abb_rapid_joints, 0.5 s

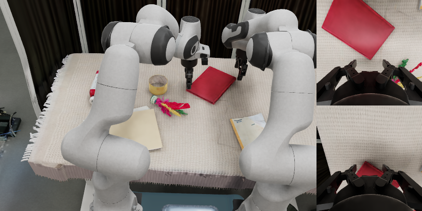R joints 0 44 1 -88 3 130 41, 701 -236 59, -3 5 -100, -100 -3 3, 85. L joints -13 39 -8 -99 4 137 20, 623 3 58, -2 -4 -100, -100 -3 2, 85. Camera -516 67 1098, 68 5 -73, 7 -100 0
T_ROB_R: MoveAbsJ [0.0,44.1,0.9,-87.9,3.3,130.4,41.4], vmax, fine, tool0;
T_ROB_R: g_MoveTo 84.9;
T_ROB_L: MoveAbsJ [-13.5,38.5,-8.4,-98.6,3.6,136.7,20.4], vmax, fine, tool0;
T_ROB_L: g_MoveTo 85.0;

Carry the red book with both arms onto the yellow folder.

T_ROB_R: MoveAbsJ [0.1,47.5,1.0,-88.1,3.4,135.4,41.3], vmax, fine, tool0;
T_ROB_L: MoveAbsJ [-14.3,43.1,-7.8,-97.4,4.1,141.3,19.9], vmax, fine, tool0;
